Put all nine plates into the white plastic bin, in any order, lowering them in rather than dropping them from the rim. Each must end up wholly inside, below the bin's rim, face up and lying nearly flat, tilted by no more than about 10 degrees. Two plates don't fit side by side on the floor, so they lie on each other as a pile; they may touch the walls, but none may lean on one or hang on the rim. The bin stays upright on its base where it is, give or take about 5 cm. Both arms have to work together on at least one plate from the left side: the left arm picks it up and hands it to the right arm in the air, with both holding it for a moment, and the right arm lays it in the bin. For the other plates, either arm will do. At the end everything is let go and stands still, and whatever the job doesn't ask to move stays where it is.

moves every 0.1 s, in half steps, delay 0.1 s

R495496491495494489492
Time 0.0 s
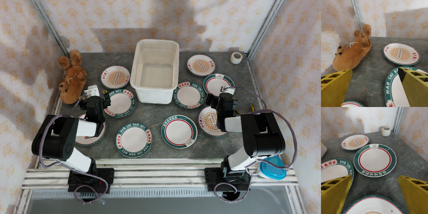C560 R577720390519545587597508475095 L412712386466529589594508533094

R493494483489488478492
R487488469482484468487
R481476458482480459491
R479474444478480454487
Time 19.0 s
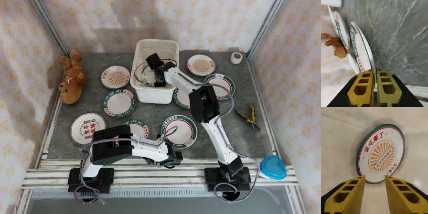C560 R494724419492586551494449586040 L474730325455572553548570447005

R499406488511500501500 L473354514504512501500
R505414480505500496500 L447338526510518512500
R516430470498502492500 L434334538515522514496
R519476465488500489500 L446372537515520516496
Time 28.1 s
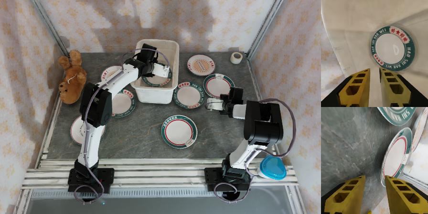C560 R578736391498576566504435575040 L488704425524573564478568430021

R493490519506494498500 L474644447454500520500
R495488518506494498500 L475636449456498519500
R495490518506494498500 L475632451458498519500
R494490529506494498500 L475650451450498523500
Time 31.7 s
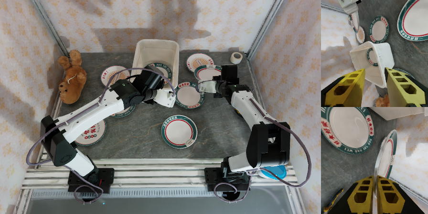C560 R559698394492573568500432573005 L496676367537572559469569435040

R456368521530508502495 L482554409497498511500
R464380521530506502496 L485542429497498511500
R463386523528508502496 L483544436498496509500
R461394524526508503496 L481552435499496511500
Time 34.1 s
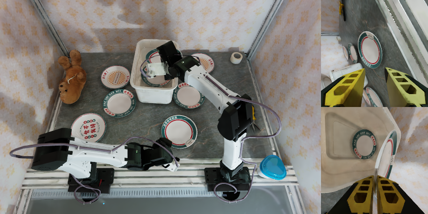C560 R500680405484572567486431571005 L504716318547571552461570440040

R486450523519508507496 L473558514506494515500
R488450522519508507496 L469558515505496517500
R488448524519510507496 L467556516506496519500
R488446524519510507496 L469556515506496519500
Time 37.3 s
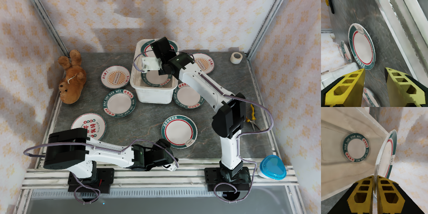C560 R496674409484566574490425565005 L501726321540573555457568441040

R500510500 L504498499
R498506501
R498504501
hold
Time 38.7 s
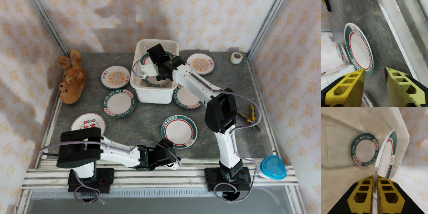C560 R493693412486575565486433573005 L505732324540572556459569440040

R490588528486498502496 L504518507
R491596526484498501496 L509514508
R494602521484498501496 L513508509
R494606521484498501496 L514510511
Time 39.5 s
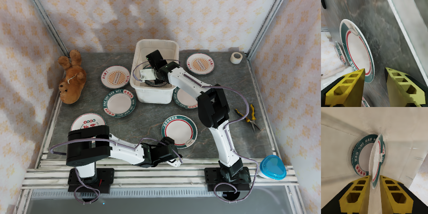C560 R490709418485577562487436576018 L507736329539573557459569440040

R508602493464498492504 L534502523499506498490
R510612493457498490505 L529506521498506499490
R516626485454500486506 L523510514498506499480
R528636475452500485500 L520510511499506498485
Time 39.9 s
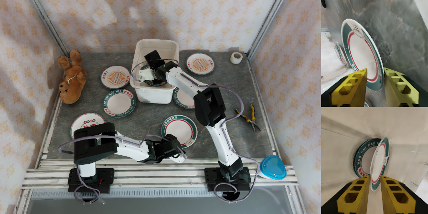C560 R487713420484580558486440579023 L511737332538573556458568440024

R533618463456500486517 L517510508499506498477
R534592459463500488516 L514508506501506496484
R530542460477500492508 L509500503499506498490
R527512459488500493500 L492510494494508508493
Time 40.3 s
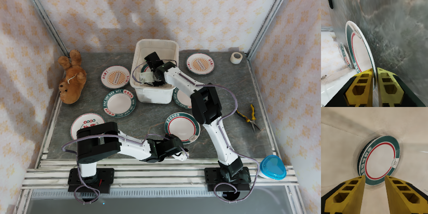C560 R489719419486583553486445582040 L515733335543567560465574443006

R524476468493500496500 L483488486489510514495
R518436482499502498500 L481460485489510514500
R519412494501504498500 L467418479495508510500
R524404497499504496500 L451388475502506506496
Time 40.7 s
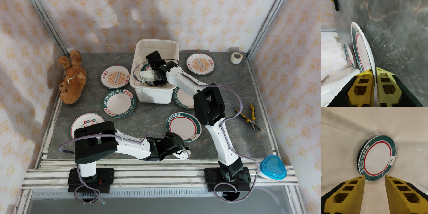C560 R489710420484579559489439579040 L513730334541571557460570441005

R540412486494504493500 L444354479513504494496
R555426475488504489500 L444332485523500485496
R576446467483504484500 L431336491528498483496
R593458470480504483500 L416350500532494488496
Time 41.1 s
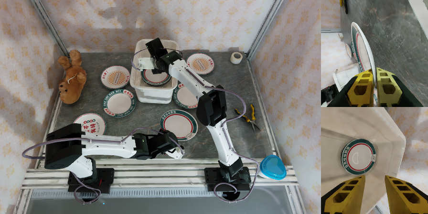C560 R489689423480572567494431572040 L506708330546567559462574445005

R599482469480502483500 L412380511531490493496
R597498467480500483500 L418398520528488496496
R588512466478496483500 L425410522526490497496
R563534467476494482500 L443430519522492496496
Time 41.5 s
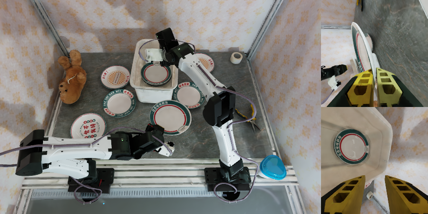C560 R502677424484569570498429570040 L495694330546560566465580451005

R560552470475492485500 L444426529519492494496
R566564468475490485500 L440424543519488492496
R574564468475490486500 L432416551519486492496
R560544476481490491500 L449420540517490489496
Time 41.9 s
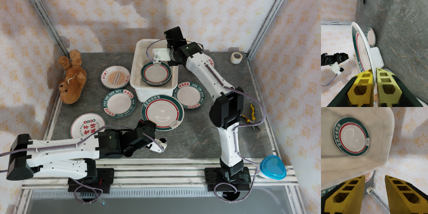C560 R512680422488572568495431572040 L486688334541558570466582453005

R555538482486488494500 L457420544515492487496
R556548479486486496500 L461416553515494487496
R566562476484486494500 L457408565514492485496
R553558480484488494500 L471408550514498483496
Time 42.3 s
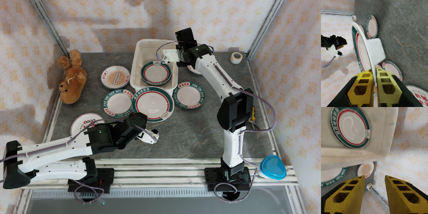C560 R522680422489571569494430571040 L477684342534558574467581452005

R552560485484486496500 L482412553513500481496
R551566483485484498500 L489422562511502482496
R562578478485484498500 L488426579510500485496
R551568481484486496500 L498432563512502484496
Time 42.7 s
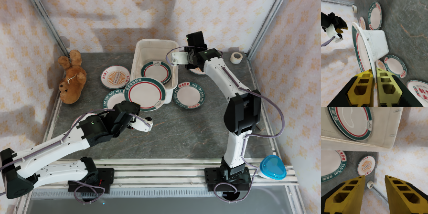C560 R532685422489571570494429571040 L471680352530559575471581449005

R545570483485486498500 L515434566512504484496
R544572485487484500500 L523434572512506484496
R555588480485484500500 L529430592511504482496
R549578481483486499500 L523426577515502481496
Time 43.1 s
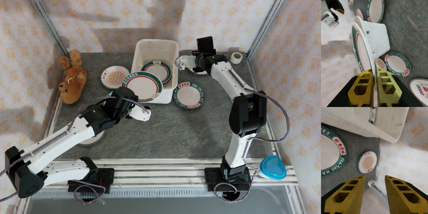C560 R541691422489570570493429570040 L469681362526564572470577443005

R541578484485484500500 L531426576517504480496
R535580485485482500500 L541424582517504480496
R542596481484482501500 L544424600517502480496
R536586481484486501500 L537426583520502482496
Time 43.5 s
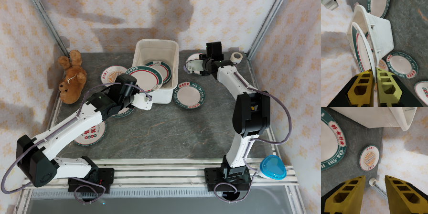C560 R550697423489569571492428569040 L471681374524567570472574439005

R531588485484486501500 L536430581518502482496
R523596487484484503500 L542428586518504482496
R530610489482484503500 L546428601516502483496
R525610484478486502500 L536434579516502485496
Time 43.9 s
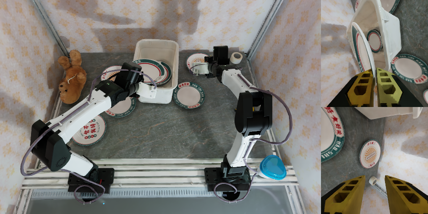C560 R557700424488566574491425566040 L475680386524568569475573437005

R517620489476486503500 L534442573513502488496
R505630490474484503500 L534444571511504488496
R505638488471486502500 L538444579511504488496
R508636483470486503500 L532448572513504488496
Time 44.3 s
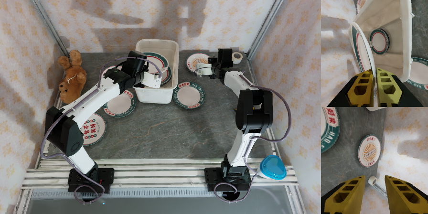C560 R560706427488565575490424564040 L479680397522569569476572435005

R504622478471488502500 L523450550514504490496
R498614480472488504500 L520448538514504490496
R492614481472488504500 L520444534514504490496
R491618482470488505500 L521442536514504490496
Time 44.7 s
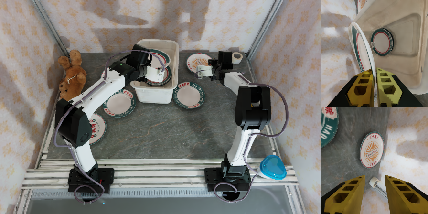C560 R562710429488565575489424564040 L481681402521571567476571433005

R490616480470490505500 L519444536516504489496
R490606480472490504500 L516448533514504490496
R491600482474490503500 L515450531514504490496
R489600483474490503500 L515448531514504490496
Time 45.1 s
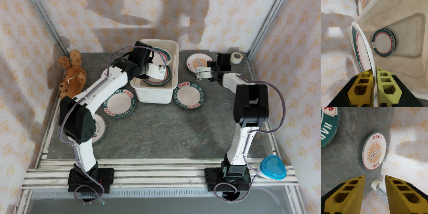C560 R562714430488566575489425565040 L482681405521572567476570433005

R489602483472490504500 L515448531516504489496
R490596480472490504500 L514446525516504489496
R489586478474490503500 L513446521517504489496
R489576478476490505500 L511444517517504489496
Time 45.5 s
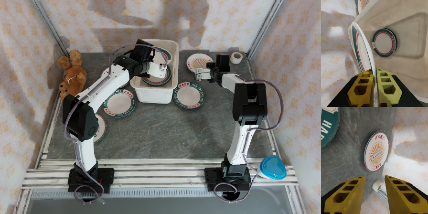C560 R562718431488567574489425566040 L483682406520572566476569432005

R489574478476490505500 L512444519517504489496
R489576476474490505500 L512444519517504489496
R488578474474490503500 L511444517517504489496
R491572476476490503500 L511448517516504489496
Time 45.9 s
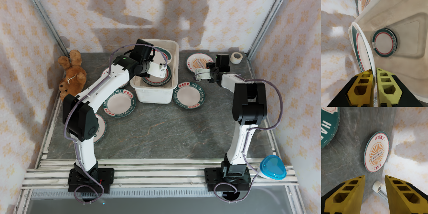C560 R561720431486567573489426566040 L483680407521571567476570433005

R495554476480492502500 L511454516514504490496
R498532480484496503500 L510460512514504492496
R502514485490498501500 L507470508510502493496
R503508491494500500500 L503482503507502496496
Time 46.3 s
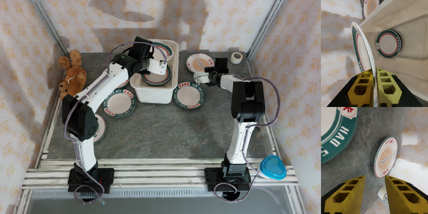C560 R560726429483572567487431571040 L484677409525567570478574436005

R503504495 L499488498
L499490496
L496494495
L496496495
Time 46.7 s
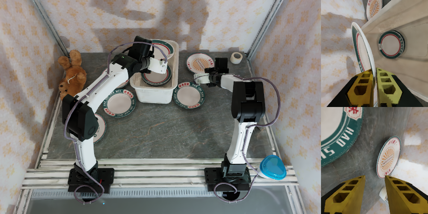C560 R560727428483574566487432572040 L485676409526566570478575438005

L496494495
L496496495
L496498495
L497504497
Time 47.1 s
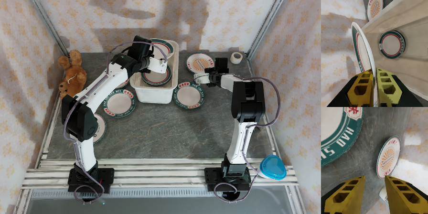C560 R560727428483574566487432573040 L485674409526565571479576439005

L498510499
L499512498
L500510500
L500506500
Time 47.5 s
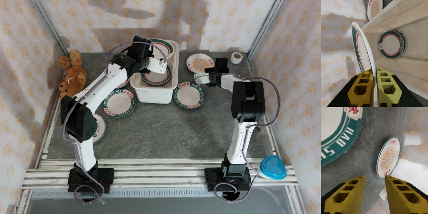C560 R560727428483574566487432573040 L484674409526565571478576438005

L500506500
L500504500
R503514512 L500526508494500502496
R506526521 L501548516488500503496
R506534527 L503574524485500505496
R507532529 L505602532479500508496
R504520528 L510618535478502509496
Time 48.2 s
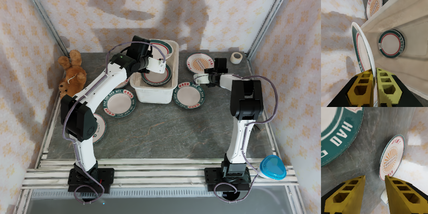C560 R561733430483575563487435574040 L483678410525568569478573436005

R503508530506500500500 L512622534478504509496
R502502529506500500500 L512612532481504508496
R500504529506500500500 L512606532485504505496
R500504521 L512580528490504503496
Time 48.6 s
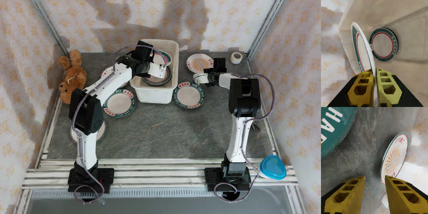C560 R561734433483575564487434574040 L483694414522576562475565429004

R500506521 L512586526488504503496
R496506522 L511596524487504504496
R497504524 L511602522487502504496
R493504527 L506602515487502506514
